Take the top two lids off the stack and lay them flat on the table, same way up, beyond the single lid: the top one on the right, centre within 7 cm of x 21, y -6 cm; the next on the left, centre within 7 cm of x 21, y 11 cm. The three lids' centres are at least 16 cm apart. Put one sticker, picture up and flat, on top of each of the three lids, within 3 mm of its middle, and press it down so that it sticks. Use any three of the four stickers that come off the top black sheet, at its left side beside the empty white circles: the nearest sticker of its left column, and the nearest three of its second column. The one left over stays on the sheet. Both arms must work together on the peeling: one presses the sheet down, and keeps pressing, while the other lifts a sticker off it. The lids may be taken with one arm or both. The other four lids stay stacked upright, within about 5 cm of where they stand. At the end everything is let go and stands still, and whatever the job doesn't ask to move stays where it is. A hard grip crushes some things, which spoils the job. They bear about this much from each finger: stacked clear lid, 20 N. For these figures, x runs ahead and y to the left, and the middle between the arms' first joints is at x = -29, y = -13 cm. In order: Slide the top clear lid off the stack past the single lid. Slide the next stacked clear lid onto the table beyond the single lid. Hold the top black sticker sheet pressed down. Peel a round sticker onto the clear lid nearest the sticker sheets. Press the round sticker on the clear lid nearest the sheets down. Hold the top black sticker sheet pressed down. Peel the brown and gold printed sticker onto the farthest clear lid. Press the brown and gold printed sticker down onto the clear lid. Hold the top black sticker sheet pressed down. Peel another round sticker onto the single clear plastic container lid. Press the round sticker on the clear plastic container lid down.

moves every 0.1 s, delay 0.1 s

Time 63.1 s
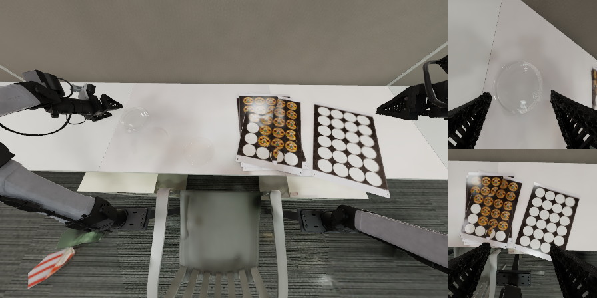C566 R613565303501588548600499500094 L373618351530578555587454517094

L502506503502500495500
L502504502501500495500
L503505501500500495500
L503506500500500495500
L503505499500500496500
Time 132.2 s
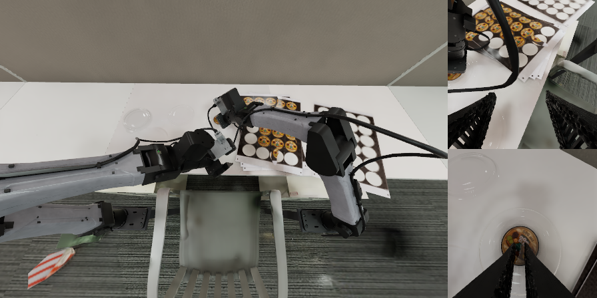C566 R497637352457575549574498567016 L504614292563569535550499413079

R500509499
R501509499
R501508499
R501507498
R501507498
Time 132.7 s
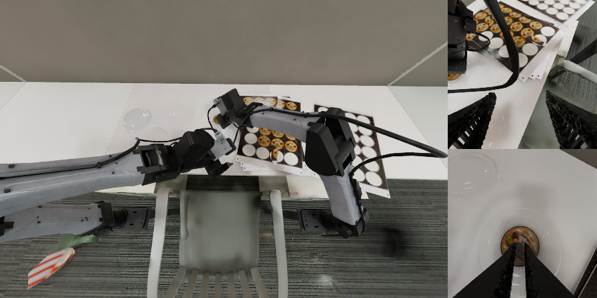C566 R497637352456575550574498568016 L504614292563569535550499413079

R502507498
R502506498
R502506497
R501506497
R502506497
R502505498
R502505498
R494486506503500504500
R487465514509500508500
R485450516511500510500
R482435519513500511500
R498422518510500510500
R514412515508499507500
R540424508503499503500
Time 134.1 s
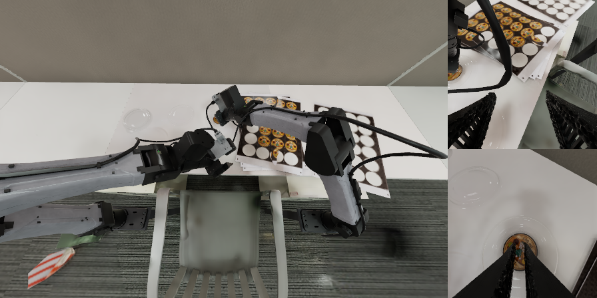C566 R495634354454572552573498568016 L504614292563569535550499413079

R561425508502499501500
R573433506501498501495 L509490505
R576447503500497499495 L518480510
R573464498498496498495 L536477521501500499500
R570475494497494497500 L549483530501500498500
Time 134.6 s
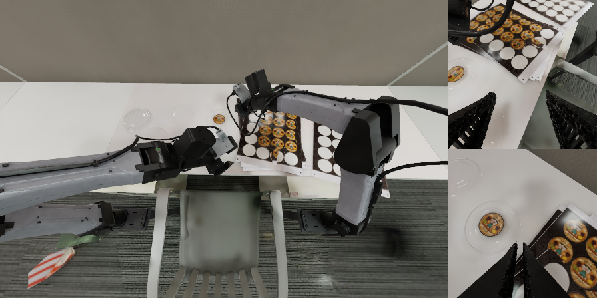C566 R521626357459579546574499567011 L506609294564568536550499413079

R558480493498494498500 L555501533
R549481494500494499500 L555511534498500503500
R527483496504495501500 L557515536499500502500
R510486498507495503500 L557517537
R498476502509496504500 L551528533499499501500
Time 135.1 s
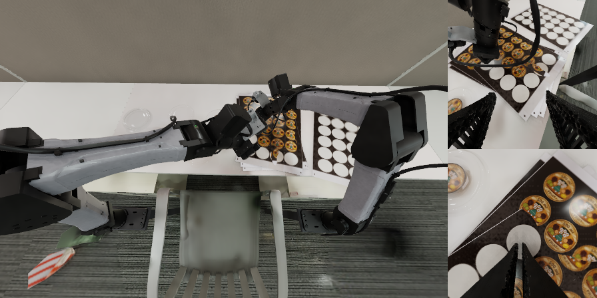C566 R545637354465588533572502569009 L530605307566565538550499413079

R493464510512497506500 L544538530499499501500
R492461512512498506500 L531547523498500503500
R493461511511499506500 L525549519498500503500
R493461511511499506500 L520551516
R493461511510499506500 L518552514
